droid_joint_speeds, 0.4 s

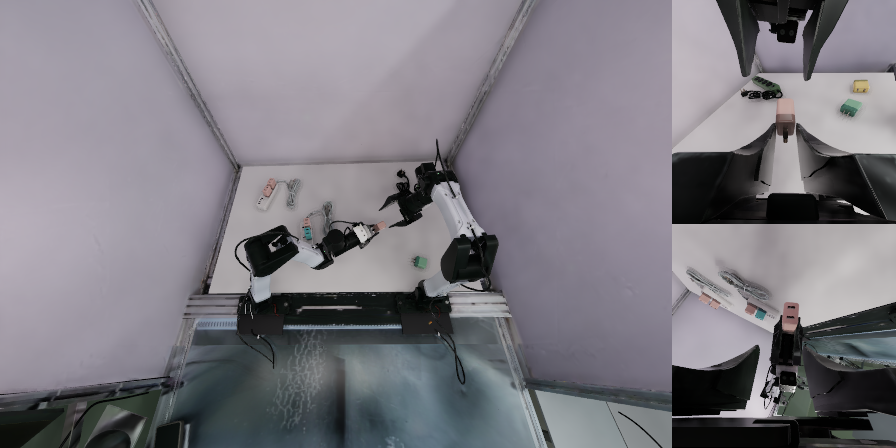R joints 4 88 81 -76 -29 63, 268 -178 218, 10 49 -87, -82 -46 -35, 63. L joints -61 110 43 69 2 15, 251 -129 154, 47 -88 4, -85 -46 -26, 26. Camera -190 -9 958, 50 3 -86, 0 -100 -4

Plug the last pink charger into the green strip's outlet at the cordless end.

[0.00, 0.00, 0.00, 0.00, 0.01, 0.01, 0.23, 0.00, 0.00, 0.00, 0.00, 0.01, -0.02, 0.87]
